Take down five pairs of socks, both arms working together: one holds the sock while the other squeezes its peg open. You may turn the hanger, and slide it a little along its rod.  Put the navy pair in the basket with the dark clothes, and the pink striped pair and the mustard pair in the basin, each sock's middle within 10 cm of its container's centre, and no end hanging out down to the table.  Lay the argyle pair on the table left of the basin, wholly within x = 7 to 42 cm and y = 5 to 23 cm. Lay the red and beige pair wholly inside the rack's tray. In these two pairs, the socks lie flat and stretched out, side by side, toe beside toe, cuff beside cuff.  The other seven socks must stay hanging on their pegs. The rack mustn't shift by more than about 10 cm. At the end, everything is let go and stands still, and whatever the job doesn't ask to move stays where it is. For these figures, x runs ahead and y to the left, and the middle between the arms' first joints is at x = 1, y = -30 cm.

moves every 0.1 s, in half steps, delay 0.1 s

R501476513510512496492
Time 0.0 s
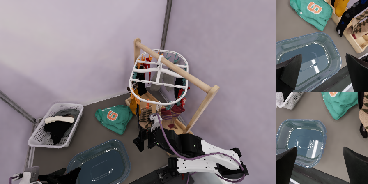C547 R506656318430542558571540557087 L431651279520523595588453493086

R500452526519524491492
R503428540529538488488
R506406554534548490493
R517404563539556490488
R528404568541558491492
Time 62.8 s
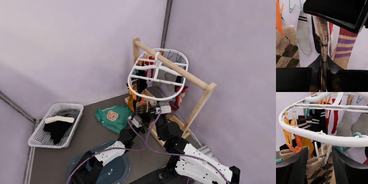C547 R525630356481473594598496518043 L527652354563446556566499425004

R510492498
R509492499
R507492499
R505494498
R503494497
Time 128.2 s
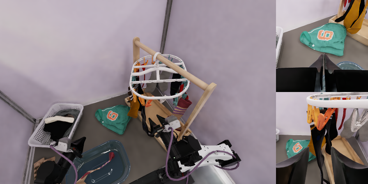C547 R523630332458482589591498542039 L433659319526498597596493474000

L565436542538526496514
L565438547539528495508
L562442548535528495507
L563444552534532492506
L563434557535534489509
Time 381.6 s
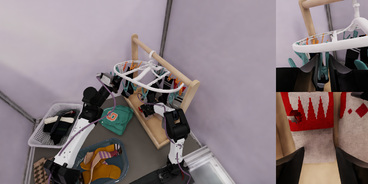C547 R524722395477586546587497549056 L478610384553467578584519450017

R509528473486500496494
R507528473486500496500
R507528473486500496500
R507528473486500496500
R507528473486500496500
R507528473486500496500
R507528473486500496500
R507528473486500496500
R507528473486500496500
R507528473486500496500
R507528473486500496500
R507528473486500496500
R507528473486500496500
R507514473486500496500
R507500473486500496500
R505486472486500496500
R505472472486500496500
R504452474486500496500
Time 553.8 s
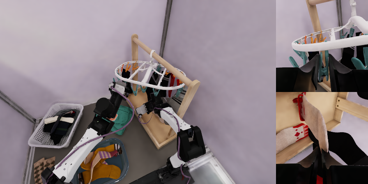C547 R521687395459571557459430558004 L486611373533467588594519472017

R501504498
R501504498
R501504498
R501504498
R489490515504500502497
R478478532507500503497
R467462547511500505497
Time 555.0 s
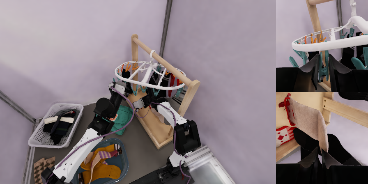C547 R515678405456565562462424553004 L486611373533467588594519472017

R482472508497524527497
R485486500491530533497
R490494494486536538497
R490496492485538541497
R491496490484540543497
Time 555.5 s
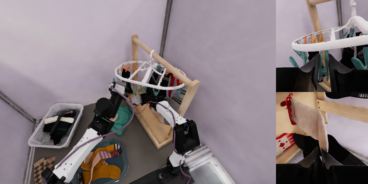C547 R512676405455562564484424563004 L486611373533467588594519472017

R493498486484542543497
R494498484482542542497
R494500482482542542497
R497500481482542542497
R497500481482542542497
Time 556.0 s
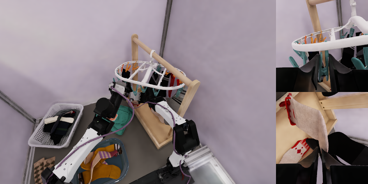C547 R512678404457561567516432572004 L486611373533467588594519472017

R497500481484542543497
R496498479484542543497
R496498479484542543497
R497496477484542543497
R497496477484542543497
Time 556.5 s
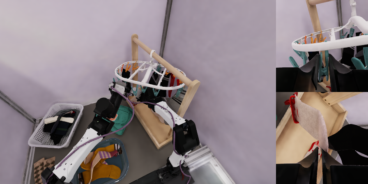C547 R511679402460560569547449572004 L486611373533467588594519472017

R497496475484542543497
R497494475484542543497
R497496475484542543497
R497496475484542543497
R496498474484542543497
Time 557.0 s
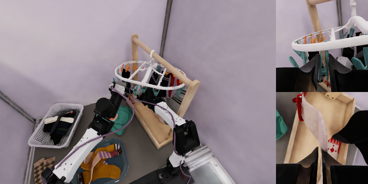C547 R511680400463560571573471562004 L486611373533467588594519472017

R496498474484542543497
R497498475484542543497
R494496478487542542497
R491494481487542542497
R483490484491544542497
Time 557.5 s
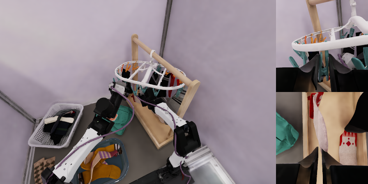C547 R510682397465560572588494547004 L486611373533467588594519472017

R478486486493546543497
R476484490496546542497
R477482493498548542497
R479480498500550541497
R481482499500550541497
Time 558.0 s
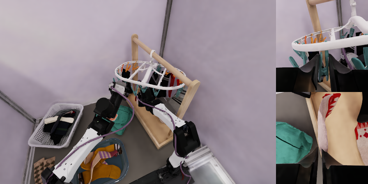C547 R505681395471558576596520522004 L486611373533467588594519472017

R481482499500550541497
R481486499498550542497
R483488499498550542497
R482488501498550540497
R481488503498550540497
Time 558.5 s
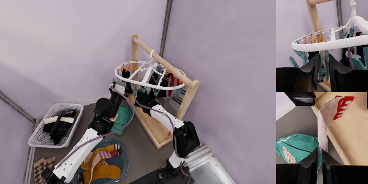C547 R500679394478555580591542496004 L486611373533467588594519472017

R481490505498552540497
R489492506498540530497
R491490507500538526497
R492484508501536524497
R491482507501534524497
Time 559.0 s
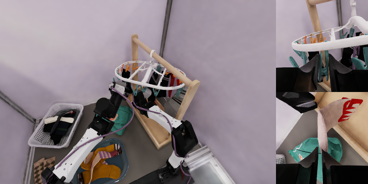C547 R496680394485554583578558476004 L486611373533467588594519472017

R490486504501534524497
R492490503499534523497
R493490501499536523497
R497490503499528517497
R503492503501520509497
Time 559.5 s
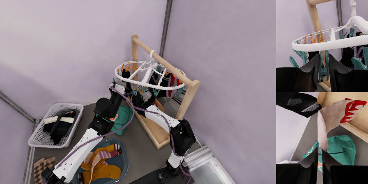C547 R492679394490555583563568463004 L486611373533467588594519472017

R509494504501514503497
R510494502503510499497
R510494502503508497497
R510494502504508495497
R508494501504506495497
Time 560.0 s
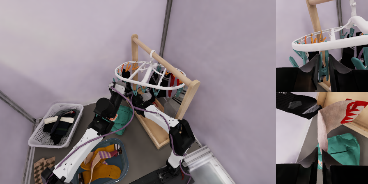C547 R493678394493555583560569460004 L486611373533467588594519472017

R504496500
R502496501
hold
hold
hold
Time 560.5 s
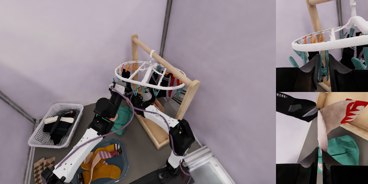C547 R493678394495554584560569460004 L486611373533467588594519472017

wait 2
R506512516496500505497
R514524534491500507497
R522536540487502510497
R527546539483502510497
R531544504480504507497
R530536474477504503497
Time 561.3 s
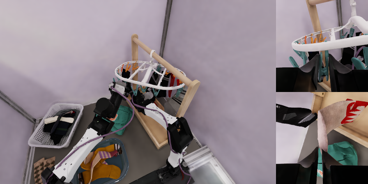C547 R498683399497558581558567454004 L486611373533467588594519472017

R533534451477504499497
R542534440475506498497
R550534432476506496497
R557540426476508496497
R559554431474508494497
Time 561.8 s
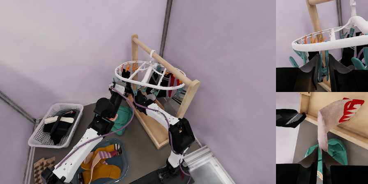C547 R503686392501566575558561446004 L486611373533467588594519472017

R562564439474510494497
R563572446474510494497
R565574449476510494497
R562578450476508494497
R558576455480506496497
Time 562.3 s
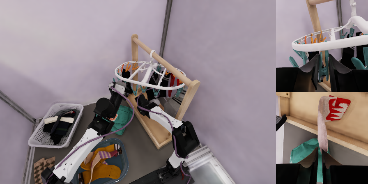C547 R512695384509573568557552436004 L486611373533467588594519472017

R550572464483504499497
R542564472487504501497
R531554483492502503497
R519538486494500504497
R516534487496498505497
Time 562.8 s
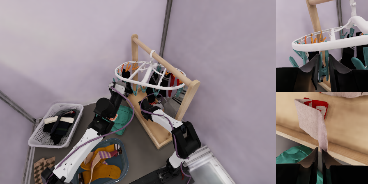C547 R520705381513577562556546431004 L486611373533467588594519472017

R516532487494498504497
R518536484495498502497
R518534482493496501497
R517536481493496501497
R518534484493496501497
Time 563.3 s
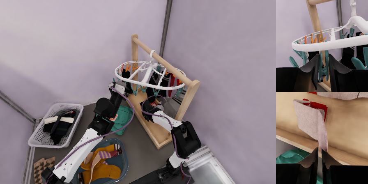C547 R521708381513577562555547431004 L486611373533467588594519472017

R518534484493498501497
R514528482493496501497
R511526483493496501497
R510524482493496501497
R510522482493496501497
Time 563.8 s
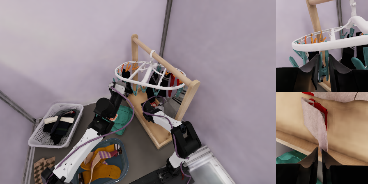C547 R522709381513577563555547431004 L486611373533467588594519472017

R510524482493498501497
R510524480493498501497
R510520482493498501497
R504508491
hold
